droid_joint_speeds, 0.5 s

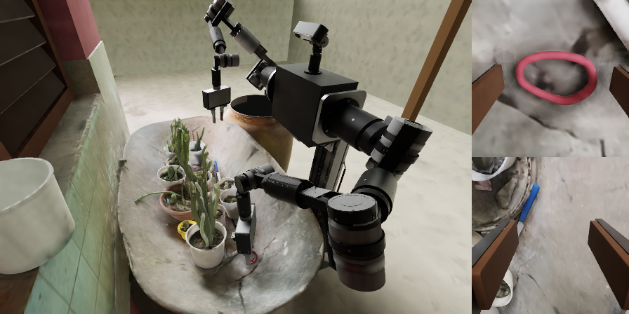R joints 43 74 -24 -118 -56 -65 -25, 335 -276 260, 1 0 -100, -94 -35 -1, 42. L joints -14 59 32 -115 -93 72 -49, 421 381 55, -6 15 -99, -51 -85 -10, 62. Camera 630 815 791, -28 -78 -56, -94 34 0

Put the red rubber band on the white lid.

[0.00, 0.00, 0.00, 0.00, 0.00, 0.00, 0.00, 0.45, 0.07, -0.01, -0.04, 0.01, 0.05, 0.03, -0.01, 0.15]
